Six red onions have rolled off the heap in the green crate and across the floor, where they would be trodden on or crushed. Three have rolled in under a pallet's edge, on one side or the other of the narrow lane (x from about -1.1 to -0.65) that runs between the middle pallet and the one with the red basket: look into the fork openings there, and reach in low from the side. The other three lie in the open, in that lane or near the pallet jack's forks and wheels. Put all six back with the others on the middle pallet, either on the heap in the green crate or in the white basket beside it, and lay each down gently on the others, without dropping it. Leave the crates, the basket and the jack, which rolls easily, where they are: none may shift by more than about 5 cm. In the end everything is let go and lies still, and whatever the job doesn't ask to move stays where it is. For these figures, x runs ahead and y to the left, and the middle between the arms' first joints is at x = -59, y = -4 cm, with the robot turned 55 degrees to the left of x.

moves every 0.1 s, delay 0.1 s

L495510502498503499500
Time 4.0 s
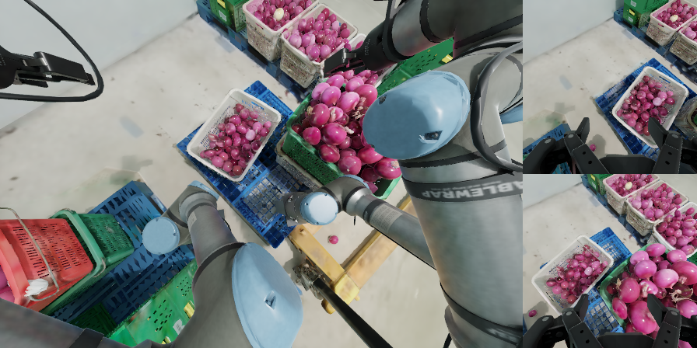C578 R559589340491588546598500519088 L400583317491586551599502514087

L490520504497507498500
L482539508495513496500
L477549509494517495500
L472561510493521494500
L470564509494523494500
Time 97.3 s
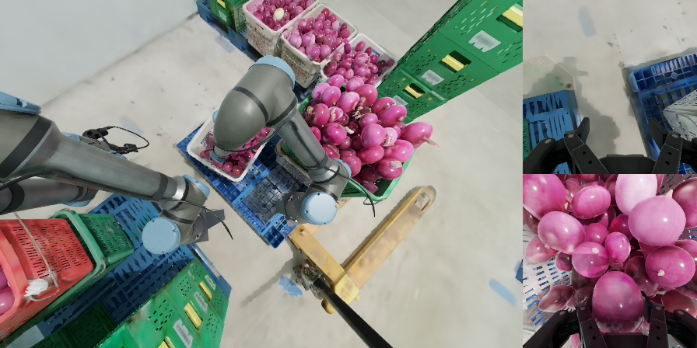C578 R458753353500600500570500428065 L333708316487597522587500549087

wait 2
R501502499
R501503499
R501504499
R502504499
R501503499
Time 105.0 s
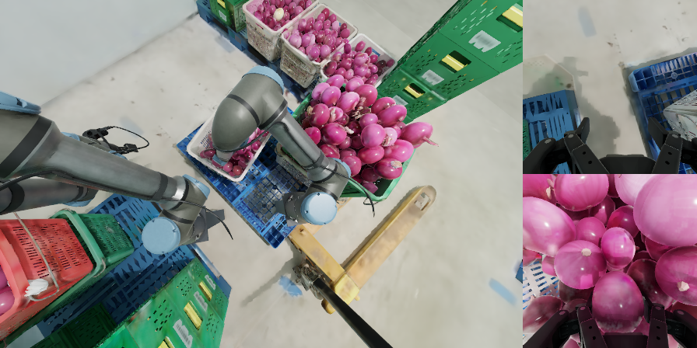C578 R458763353500600500570500428069 L333708316487597522587500549087

R499481501500500501509
R500470499501500501509
R501467498501500500510
R507461481503499500510
R511459466505498500500
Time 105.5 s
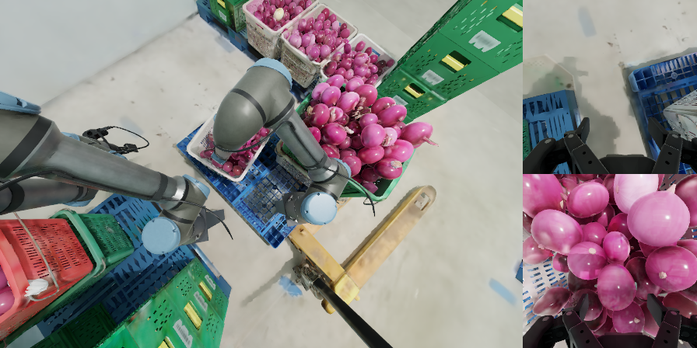C578 R459751352500600501570501428088 L333708316487597522587500549087

R517459448508496500500
R518461443509496500500
R520466436509495500500
R520470435509495500500
R521477433509494500500
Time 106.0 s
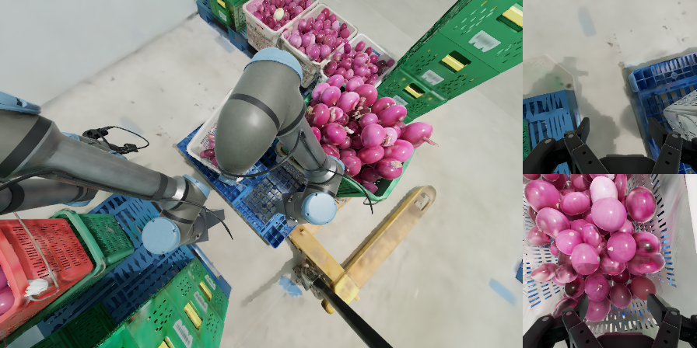C578 R467734325500599514575509434088 L333708316487597522587500549087

R522480432509494500500
R522487431509493500500
R521492429509493500500
R519503429508492499500
R517510429508492498500
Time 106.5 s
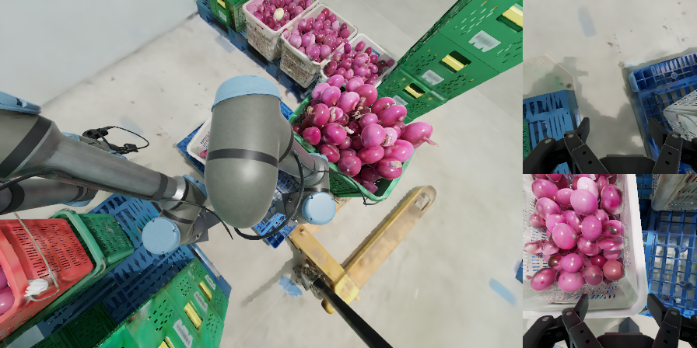C578 R476729297498596526580517443088 L333708316487597522587500549087

R512522431508493495500
R508529432508494494500
R503539437508495493500
R502543439508495493500
R500549444509497493500
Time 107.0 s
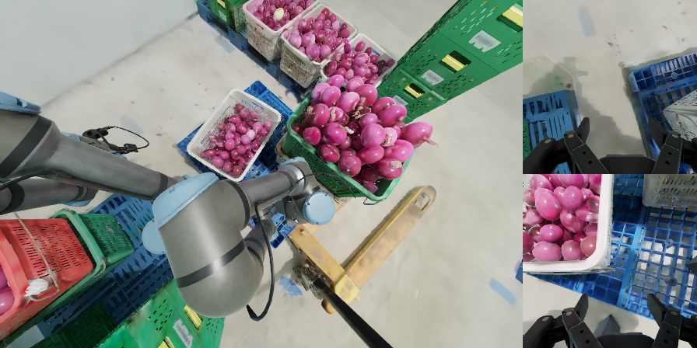C578 R480742263503592539588516455088 L333708316487597522587500549087

R500552446509498493500
R499556450509500493500
R498556452509500493500
R498558455509501492500
R498559456510501492500
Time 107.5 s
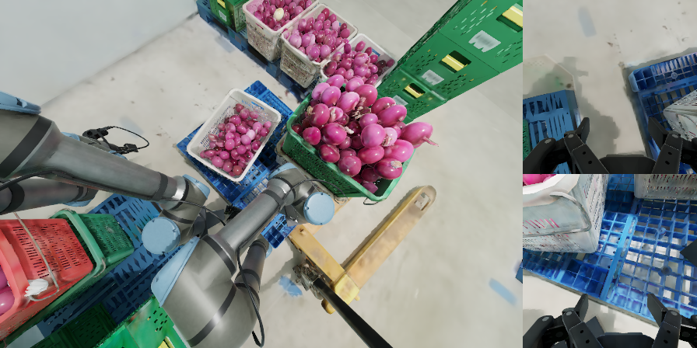C578 R478767240513585552590512458088 L333708316487597522587500549087

R499561458510502492500
R499562459510502492500
R501564461510502491500
R502564462511502491500
R505566465511502491500
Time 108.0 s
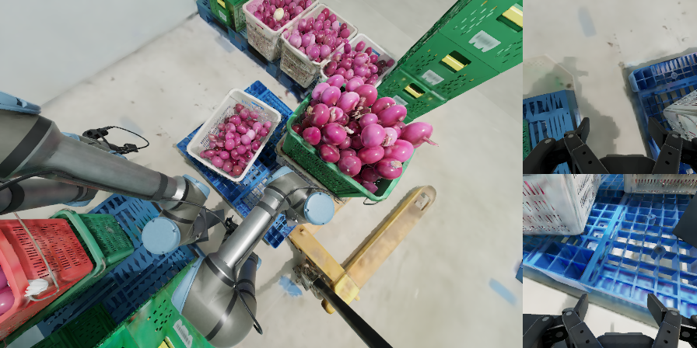C578 R478795221525573564590507457088 L333708316487597522587500549087

R507567468511502491500
R512565474511501491500
R515562478511500492500
R516552487509500493500
R516544492507500494500
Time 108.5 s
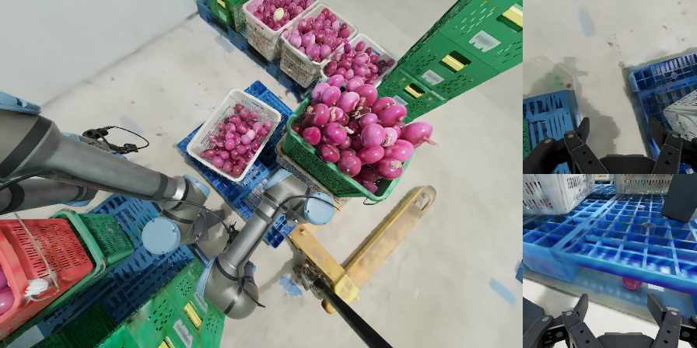C578 R481820209534558573590502456088 L333708316487597522587500549087

R513530497505500496500
R510522498504500497500
R505510500
R503505501
R502501502
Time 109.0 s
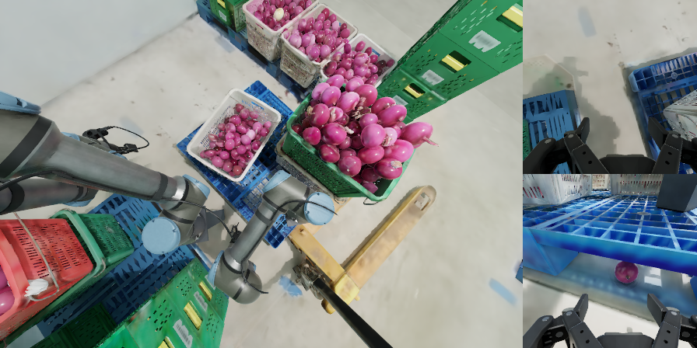C578 R485831207538552577590500456088 L333708316487597522587500549087

R501501501
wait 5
R509505506504500498500
R517511512508500497500
R529519519513500494500
R535523522515500493500
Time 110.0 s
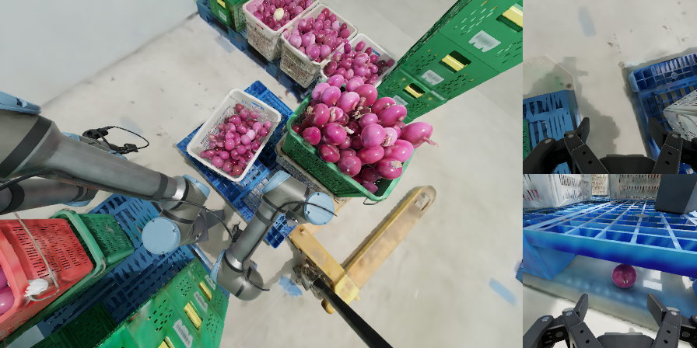C578 R490834210539545580590500456088 L333708316487597522587500549087

R533522528511500494500
R526518533506499497500
R519514535
R517513534
R512510526
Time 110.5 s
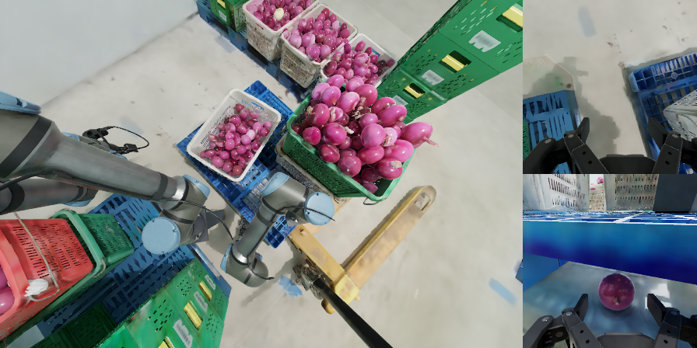C578 R503843225541533585590500457088 L333708316487597522587500549087

R508507520
R503503510
R502501505
hold
hold
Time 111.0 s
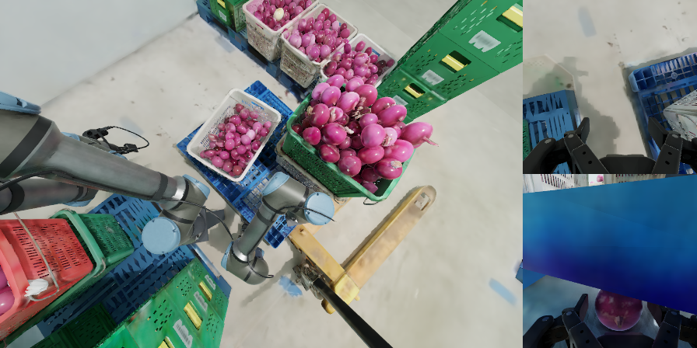C578 R505845230541532585590500457088 L333708316487597522587500549087

hold
R500500500500500500460
R500500500500500500460
R500500500500500500460
R500500500500500500460
R500500500500500500460
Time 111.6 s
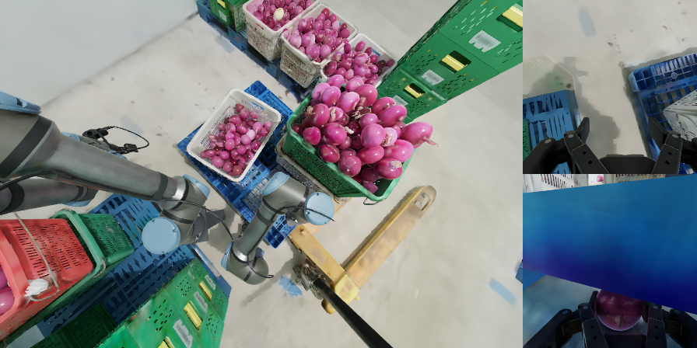C578 R505845230541532585590500457060 L333708316487597522587500549087

R500500500500500500460
R496495492500500500460
R492491484
R486485470
R482484461
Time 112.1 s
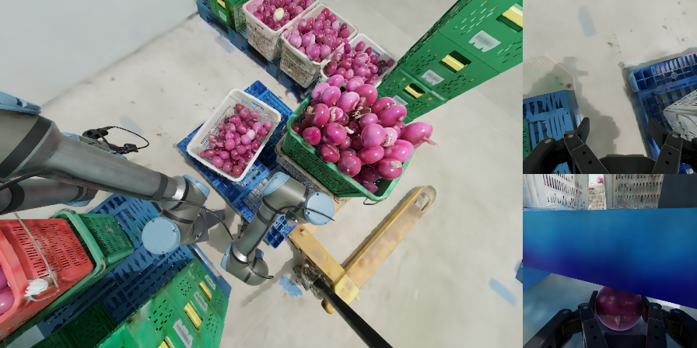C578 R503843226541532585590500457060 L333708316487597522587500549087

R472479454495501503490
R464476452490501506490
R460464456483502509490
R461454462480502511490
R473440482478503511490
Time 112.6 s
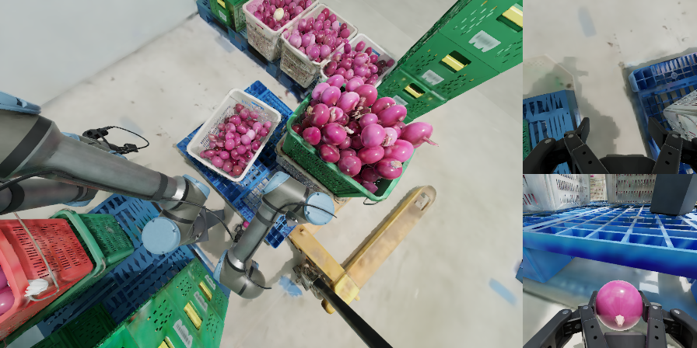C578 R489830207539550577589501455060 L333708316487597522587500549087

R482433496479503512490
R496429514481503510490
R500430518482503510490
R505432526484502508490
R506434529485502508490
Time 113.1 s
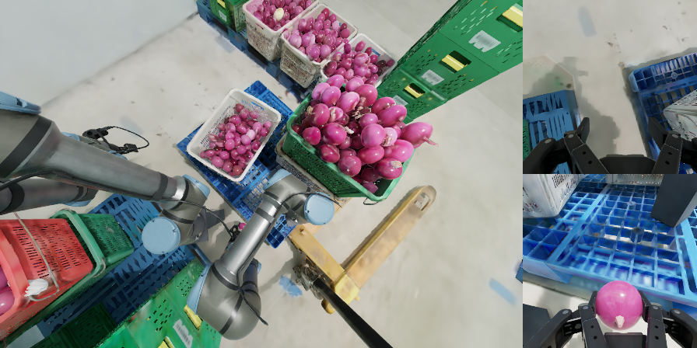C578 R486802210532574559587501451060 L333708316487597522587500549087

R507435532486502507490
R507436534487502506490
R507437536487502506490
R506439538488502505490
R505440540488503505490
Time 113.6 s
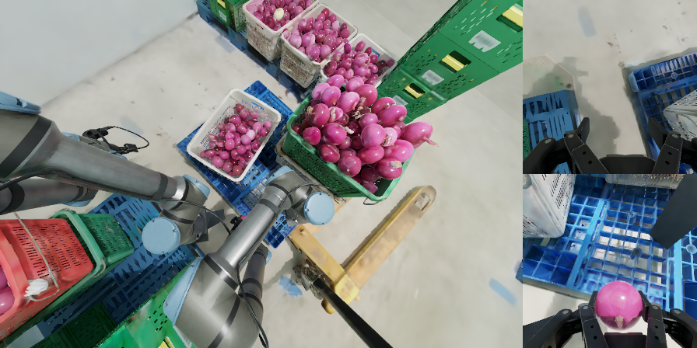C578 R490773226525588541586500448060 L333708316487597522587500549087

R503441541489503505490
R501442544489503505490
R499443546489502505490
R496447550489502506490
R495449552489501507490
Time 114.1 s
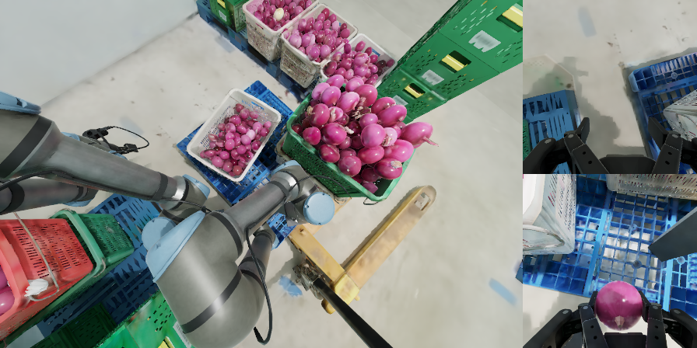C578 R491745248518596522583497445060 L333708316487597522587500549087

R491455556490501508490
R488458558490500509490
R482468562491500509490
R478474564493499508490
R472486566494498507490
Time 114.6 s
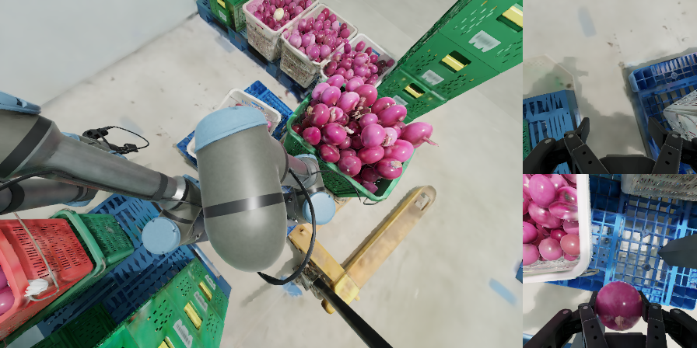C578 R486729272507599508584499445060 L333708316487597522587500549087

R469492567495497506490
R467501567496496505490
R467505566497495504490
R465510564497494504490
R464512563497493503490
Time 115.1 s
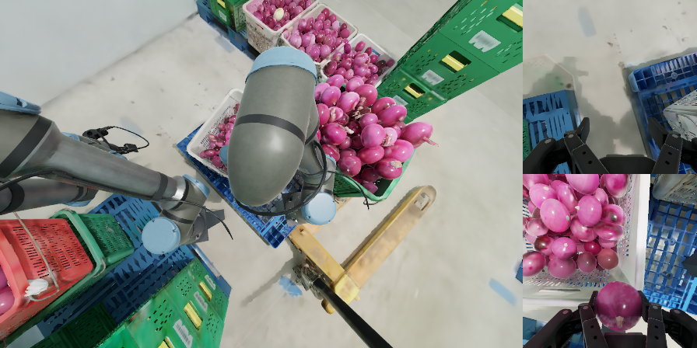C578 R472727302498600502587503450060 L333708316487597522587500549087

R461515561498492502490
R459517559499491501490
R456518556500491499490
R455519554501490498490
R456521550501490497490
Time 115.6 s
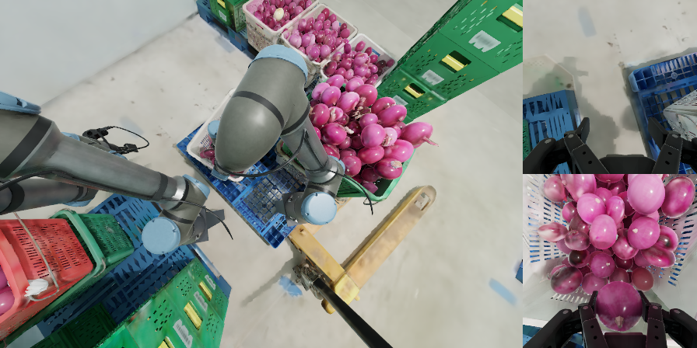C578 R452735332497600499593503464060 L333708316487597522587500549087

R459523545501490497490
R472527529501494498490
R485530516501497499490
R497527505
R498519503
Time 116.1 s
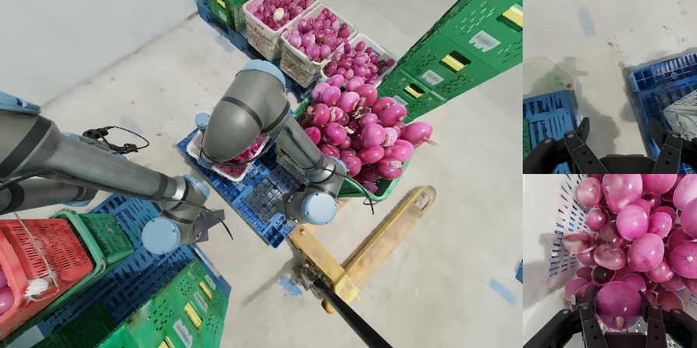C578 R441746344500600500596500472060 L333708316487597522587500549087

R500509501
R499504501
hold
hold
hold
